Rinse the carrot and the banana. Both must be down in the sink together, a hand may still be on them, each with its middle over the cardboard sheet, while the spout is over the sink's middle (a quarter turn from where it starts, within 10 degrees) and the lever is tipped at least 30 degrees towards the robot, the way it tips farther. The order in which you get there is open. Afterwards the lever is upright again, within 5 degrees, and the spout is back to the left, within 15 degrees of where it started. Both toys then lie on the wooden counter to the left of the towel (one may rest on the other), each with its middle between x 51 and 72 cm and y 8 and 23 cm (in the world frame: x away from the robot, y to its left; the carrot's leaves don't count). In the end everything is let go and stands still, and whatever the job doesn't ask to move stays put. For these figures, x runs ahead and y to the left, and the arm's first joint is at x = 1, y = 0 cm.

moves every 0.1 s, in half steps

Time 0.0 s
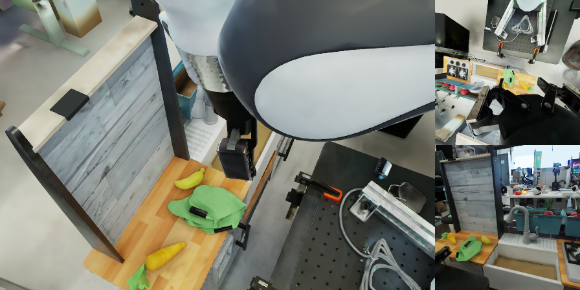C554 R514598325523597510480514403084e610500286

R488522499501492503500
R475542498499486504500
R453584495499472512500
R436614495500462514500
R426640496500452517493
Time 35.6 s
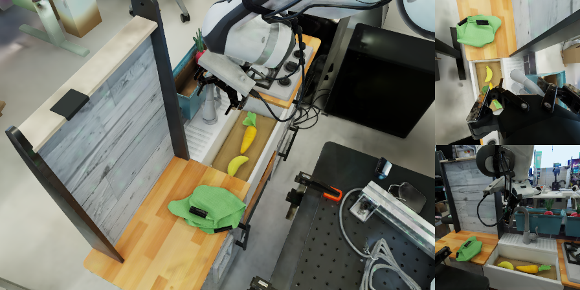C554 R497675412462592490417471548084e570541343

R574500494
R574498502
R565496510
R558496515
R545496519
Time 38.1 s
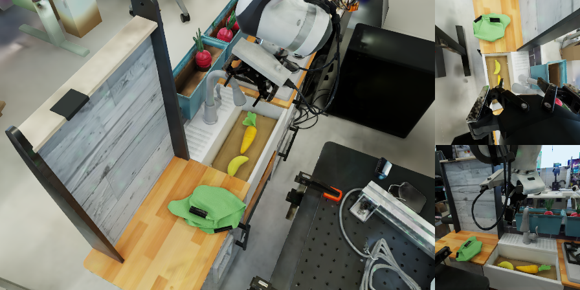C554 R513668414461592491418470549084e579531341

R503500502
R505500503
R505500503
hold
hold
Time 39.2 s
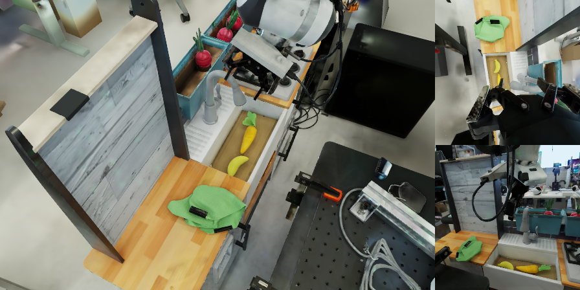C554 R514661415462592491417471548084e580529340

R525434592500500500485
R531468632499500502485
R526510658501500503477
R515544670499500504487
R481584646502492518480
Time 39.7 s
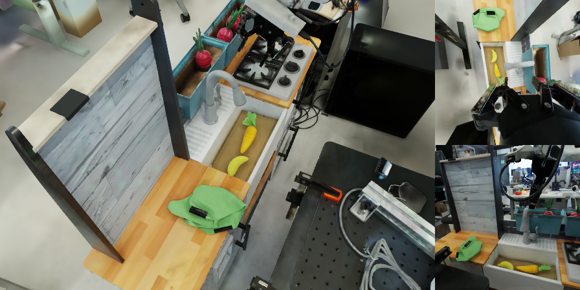C554 R521652436462592491418471549061e583533344

R449610622505486532487
R421624589507482543482
R404626568506482548488
R409616549507488539491
R417604540507494529500
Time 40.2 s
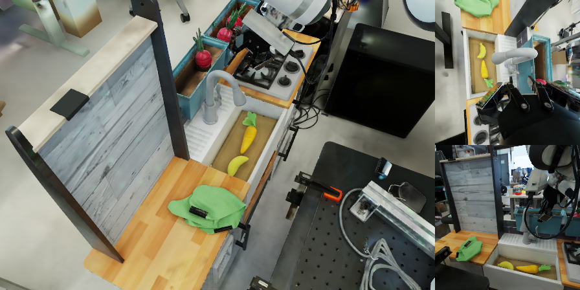C554 R511672445448585487419457540040e583555358

R427592530505500521500
R433584527506502516500
R447576525508504513500
R457572524509504511500
R465568520508504510500
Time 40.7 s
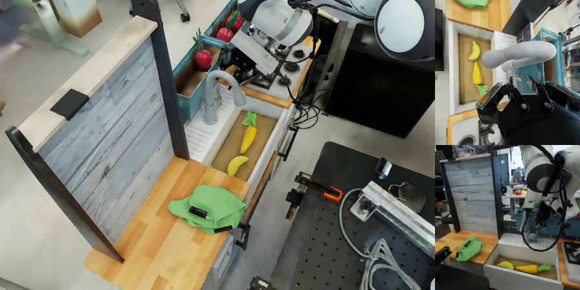C554 R503685443445583486420454539040e580568360

R470564519508506510500
R475560519508506510500
R478558519508506510500
R481544521508504510500
R484530523508504510500
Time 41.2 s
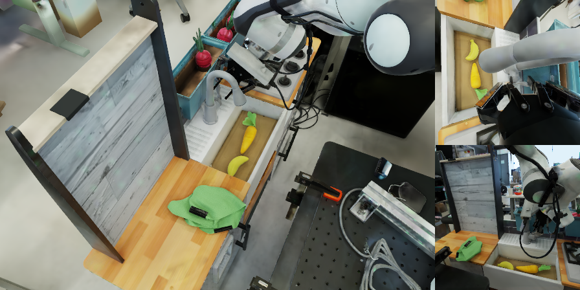C554 R501692442445582485420454539040e579574361

R485520526508504510500
R488516525509506508500
R489516524509506508500
R490516522506506509500
R492516516504504508500
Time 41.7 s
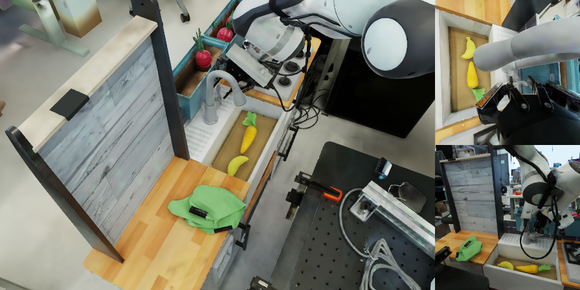C554 R500693444443582488422451539040e579576361

R494512513504502505500
R498506511
R500500507
R501494503
R502494501
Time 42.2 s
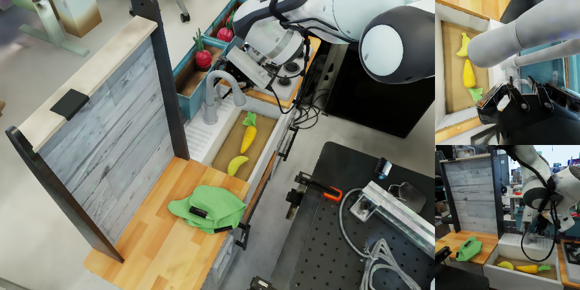C554 R499695446442581490423449539040e579579361

R499496497
R502498494
R500498493
R502500494
R502500494
R503500495
R503500495
R503500495
R503500495
R503500495
R503498495
R502498497
R502496497
R502496497
R501496498
R512498493
R522498489
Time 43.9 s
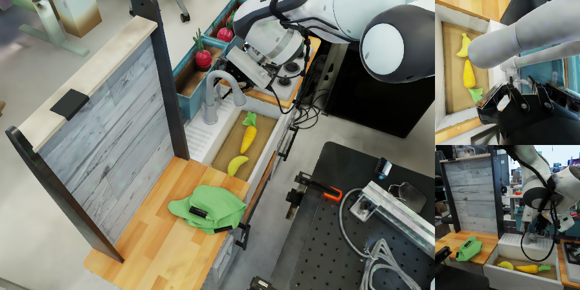C554 R499695445442581490423449539040e579578361

R533502484
R537502484
R540504484
R539508485
R535510488
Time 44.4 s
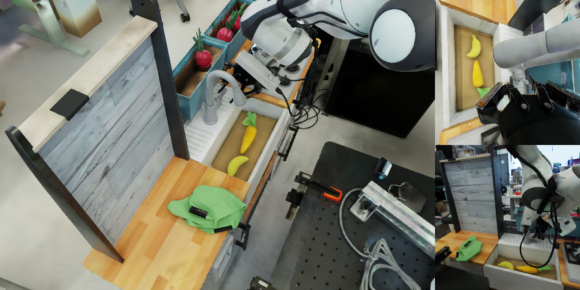C554 R506696441443581488422451538040e581574362

R531510490
R519506493
R510502500
R507500500
R506500502
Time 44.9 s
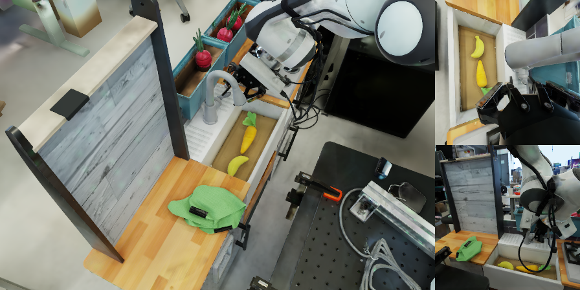C554 R508697440442581488422450538040e582572362

R506502502
R505502503
R505502503
R505502503
R505502503
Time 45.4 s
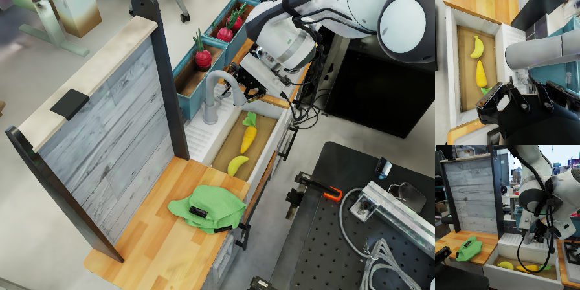C554 R508697440442580489423449539040e583571362

R505502503
R505502503
R505502503
R499496512496508499500
R494490520489514498500
R486486527485520497500
R479480534483524496500
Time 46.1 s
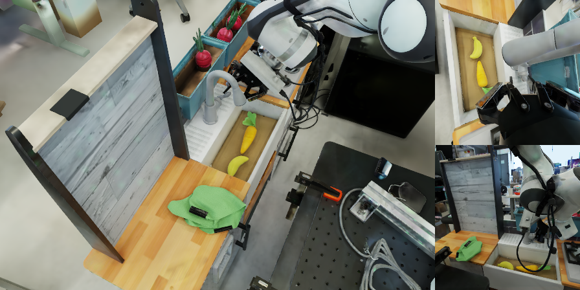C554 R509696442441581491426451546040e583571362

R468476529485518497491
R460476524485514497491
R453478516489506498488
R451480512492502497494
R452486511494498498495
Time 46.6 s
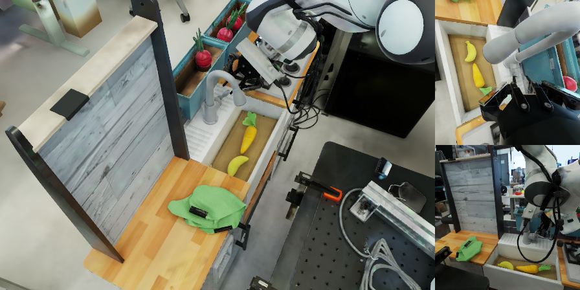C554 R507691446441580492430454554025e582571362

R453492509494498498500
R456496509495498497500
R457500510
R462506506
R466508504
